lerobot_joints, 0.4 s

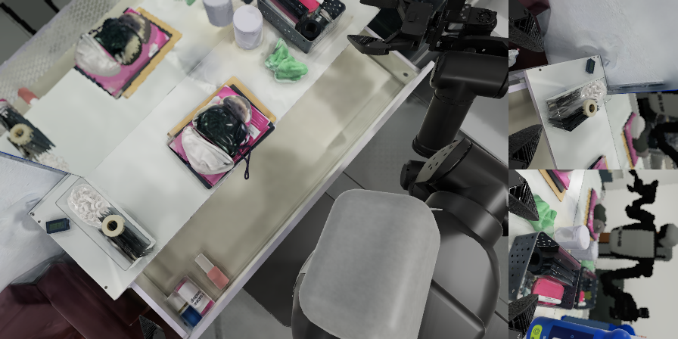R joints 0 -10 -60 -137 9 55 89, 371 -457 127, 90 33 -28, 35 -94 1, 92. L joints 44 36 95 -158 99 76 -3, 296 356 156, 82 -20 -54, -29 -95 -9, 92. Camera 227 43 792, 11 -13 -99, -75 -66 0
{"right_j1.pos": 0.3, "right_j2.pos": -9.9, "right_j3.pos": -59.6, "right_j4.pos": -137.3, "right_j5.pos": 9.1, "right_j6.pos": 55.4, "right_j7.pos": 88.9, "right_grip.pos": 100, "left_j1.pos": 43.8, "left_j2.pos": 36.1, "left_j3.pos": 95.5, "left_j4.pos": -158.0, "left_j5.pos": 98.7, "left_j6.pos": 75.7, "left_j7.pos": -3.2, "left_grip.pos": 100}

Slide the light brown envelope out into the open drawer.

{"right_j1.pos": 0.3, "right_j2.pos": -9.9, "right_j3.pos": -59.6, "right_j4.pos": -137.3, "right_j5.pos": 9.1, "right_j6.pos": 55.4, "right_j7.pos": 88.9, "right_grip.pos": 100, "left_j1.pos": 46.9, "left_j2.pos": 51.1, "left_j3.pos": 93.2, "left_j4.pos": -153.0, "left_j5.pos": 86.5, "left_j6.pos": 67.6, "left_j7.pos": -12.6, "left_grip.pos": 100}
